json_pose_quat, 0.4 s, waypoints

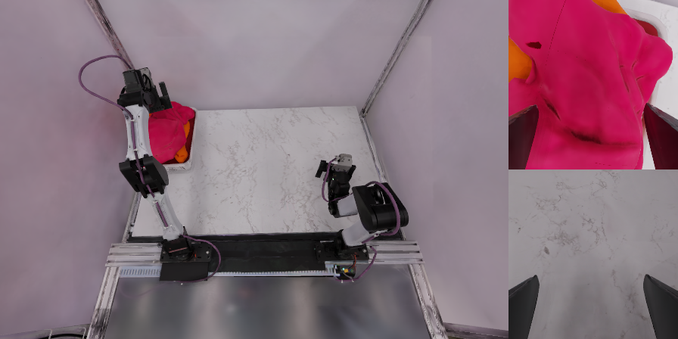R 351 -312 78, 96 -19 -20, -20 -98 -2, 87. L 543 428 268, 75 12 -66, 22 -97 8, 87. Camera -166 11 972, 49 2 -87, 0 -100 -3
{"right": {"position": [0.351, -0.312, 0.078], "rotation": [0.054, 0.769, -0.084, 0.631], "gripper": 0.087}, "left": {"position": [0.543, 0.428, 0.268], "rotation": [0.011, -0.903, -0.115, -0.414], "gripper": 0.087}}

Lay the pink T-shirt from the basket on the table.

{"left": {"position": [0.532, 0.440, 0.263], "rotation": [0.042, -0.916, -0.112, -0.383]}}
